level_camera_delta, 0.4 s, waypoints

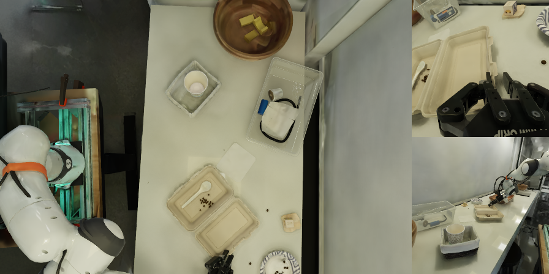R 87 1100 -360, 49 52 70, 62 36 -70, 27. Camera 1133, 0 100 8, 100 0 0

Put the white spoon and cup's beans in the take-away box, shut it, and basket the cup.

R500496500499501500473
